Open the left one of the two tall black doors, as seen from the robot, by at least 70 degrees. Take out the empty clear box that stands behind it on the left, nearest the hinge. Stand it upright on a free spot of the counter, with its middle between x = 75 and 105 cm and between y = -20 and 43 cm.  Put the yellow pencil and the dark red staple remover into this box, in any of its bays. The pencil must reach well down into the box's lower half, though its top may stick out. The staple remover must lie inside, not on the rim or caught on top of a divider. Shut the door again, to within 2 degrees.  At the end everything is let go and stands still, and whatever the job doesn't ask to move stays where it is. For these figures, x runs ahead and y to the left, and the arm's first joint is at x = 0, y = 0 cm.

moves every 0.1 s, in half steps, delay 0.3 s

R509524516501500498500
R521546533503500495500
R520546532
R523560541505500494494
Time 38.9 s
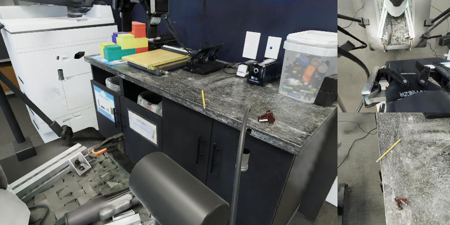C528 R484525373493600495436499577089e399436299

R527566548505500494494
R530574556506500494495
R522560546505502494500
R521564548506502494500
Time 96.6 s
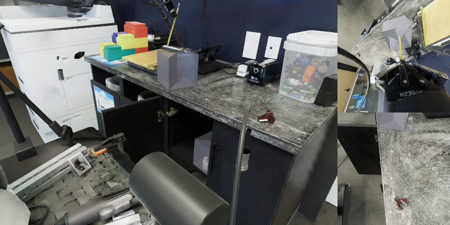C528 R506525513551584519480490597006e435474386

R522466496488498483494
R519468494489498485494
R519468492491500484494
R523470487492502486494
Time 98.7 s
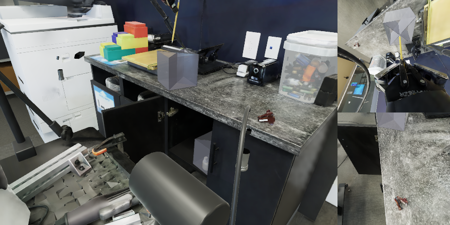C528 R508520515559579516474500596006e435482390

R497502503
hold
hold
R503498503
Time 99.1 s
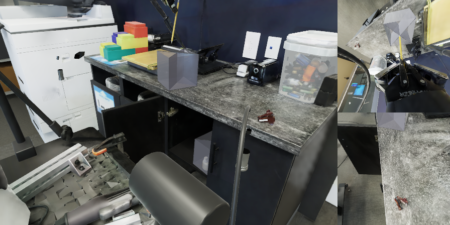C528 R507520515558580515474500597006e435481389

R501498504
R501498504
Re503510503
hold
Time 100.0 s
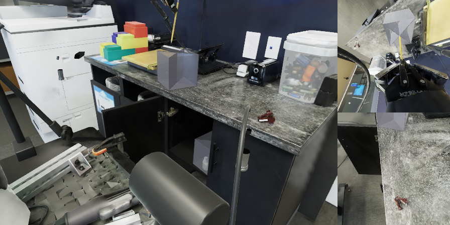C528 R507521515558579516474500597006e434480389

R482586489
R481584487
R485580486
R489572485
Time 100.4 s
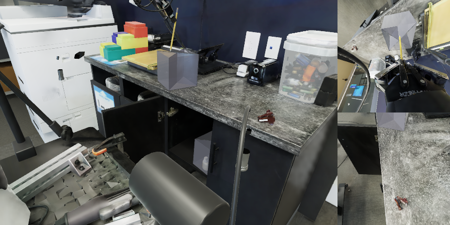C528 R506532516558579517473499596006e433480389

R492570486
R496562487
R499550490
R502542493
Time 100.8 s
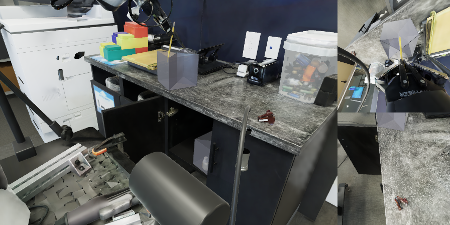C528 R502546515558580517473499596006e431479389

R505534496
R506530498500502494494
R509520501500502494494
R509518503500502494494
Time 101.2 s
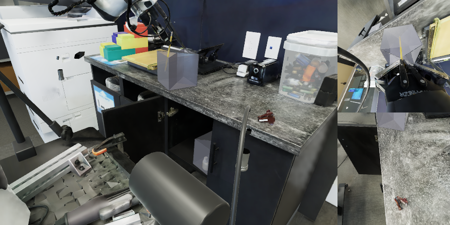C528 R500555514557581516473500596006e430479389

R512516507
R512518507
R515520508
R515522508502502493494
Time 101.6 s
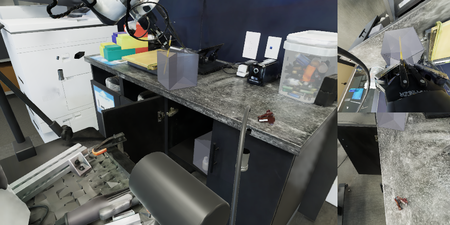C528 R499558513557581516473500596006e429479390

R515518508502502493494
R515512508
R516506510
R516500510501500496522
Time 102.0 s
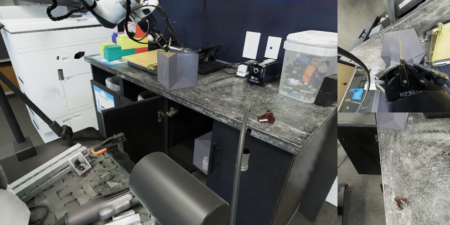C528 R498561512557580516474500596006e429480390

R516500510501500496522
R516500510501500496521
R514500510501500496512
R510500512
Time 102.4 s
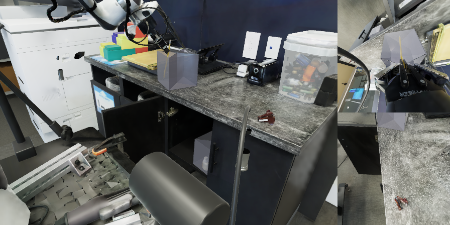C528 R498562512558580516474500597012e429480390

R503500511
R500500508
R499500504
hold
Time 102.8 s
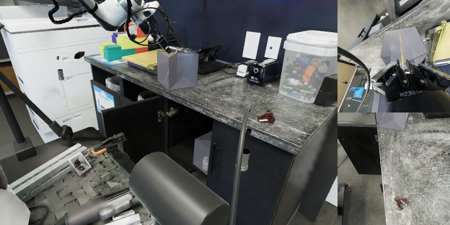C528 R500562513559579516474500597029e429481391

hold
R499500496
R498500494
R498502494
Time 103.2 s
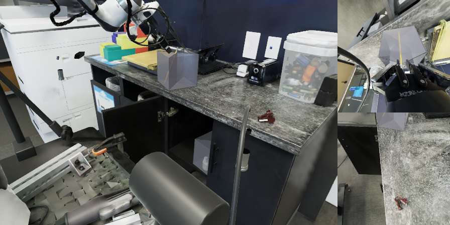C528 R500562514560579516473500596029e429483391

R498502494
R498502494
R498502494
R498502494
R499500496
R499500496
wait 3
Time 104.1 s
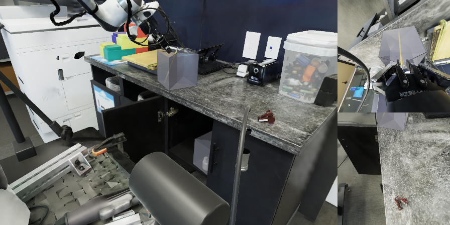C528 R500562514559579516474500597029e429483391

R486474494
R472448490
R484430461499504502508
R500420431499508504508
R527442410497510505509
R547468400498510507500
R555492400498510507500
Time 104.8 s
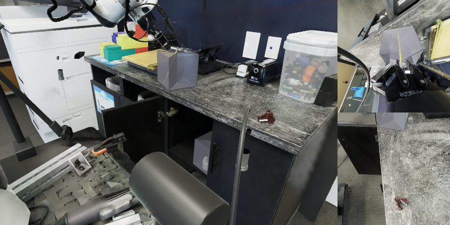C528 R499557513559579516475500597033e428479390

R537504428500506506500
R537508436502504506500
R540506440504504505500
R551504434504506505500
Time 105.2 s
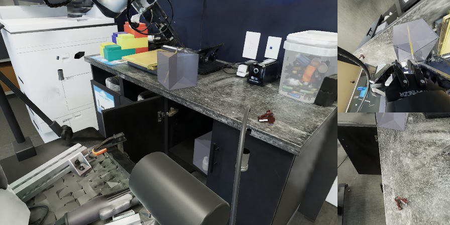C528 R506551501559580510482501598039e429470384

R539500450506504505500
R541498448506504506505
R542498445506504506505
R550500437506504506500
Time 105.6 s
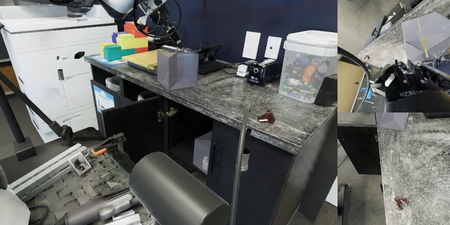C528 R514553491558581506486502599039e431466382

R537498451506502505500
R539500450504502505500
R541502448504502507500
R549506441504502507500
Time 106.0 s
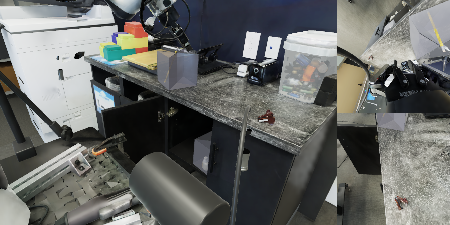C528 R522553483556582504491501600044e433463379

R539502455504498505500
R542506452504500505505
R543510449504500505505
R550514443504502505500
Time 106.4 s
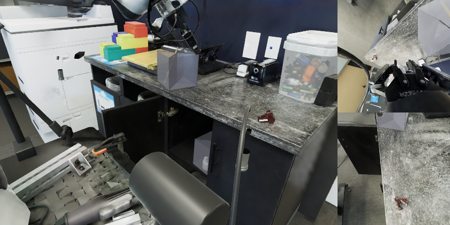C528 R530555475555584501496501600044e436461376

R537510457506498505500
R541514456506498505500
R542518454504500505500
R548522446504502505500
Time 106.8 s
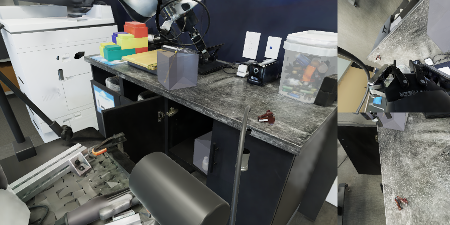C528 R537557466553585499501501600050e439460375

R538516461
R541520462505498503500
R544528459505500503500
R551536453504500505500
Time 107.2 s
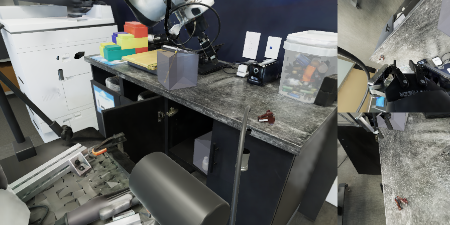C528 R544560458551586497505501600050e442460373

R542530466
R546534467503498503505
R549542468505500503505
R553550463505500503500
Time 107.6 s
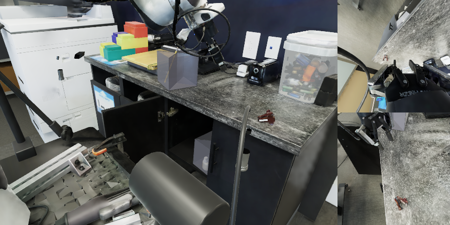C528 R550564450549587495508501600050e446461372

R543542476
R546544473504498501500
R548546473505500503500
R554550465503502503500
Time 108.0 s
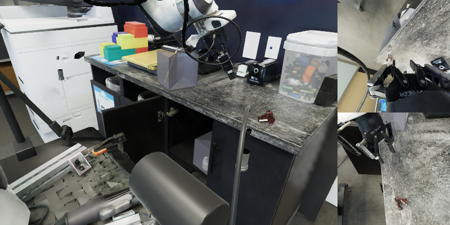C528 R557569442547588493512501599055e449462372

R546538478
R552538478504498501500
R552538484504498501500
R552538484
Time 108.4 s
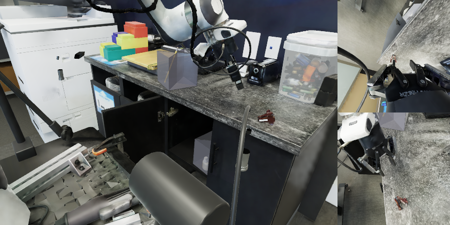C528 R563576434545589491516502599055e454465371

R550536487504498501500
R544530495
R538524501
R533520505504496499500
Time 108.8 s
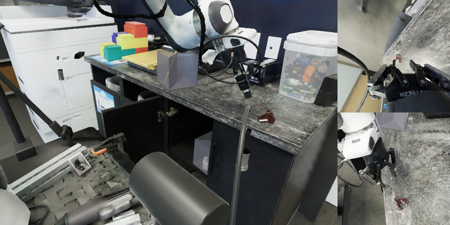C528 R569581428543590490519502598055e458468371

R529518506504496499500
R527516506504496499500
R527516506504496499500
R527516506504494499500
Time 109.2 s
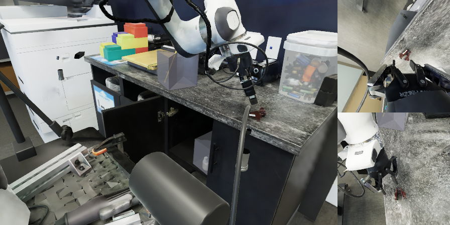C528 R572584425543590489520502598055e460470371

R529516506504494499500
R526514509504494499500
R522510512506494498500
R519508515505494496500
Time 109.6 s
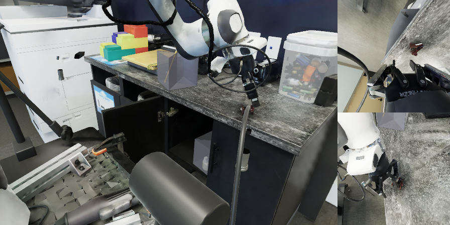C528 R574586423542590489521502598055e462471371

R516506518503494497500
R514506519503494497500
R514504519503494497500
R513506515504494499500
